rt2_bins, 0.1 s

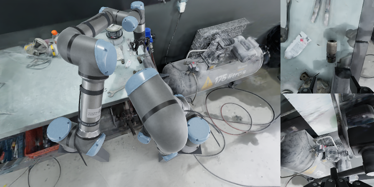R 256 -207 -21, 86 -43 -29, 13 -36 92, 0. L 586 -56 112, -21 -8 -98, 42 -91 -1, 57. Camera -200 -42 957, 47 -1 -88, 0 -100 2

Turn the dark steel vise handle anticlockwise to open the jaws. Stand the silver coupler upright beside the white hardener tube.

0 129 125 145 111 122 128 255 132 129 123 124 137 127 91
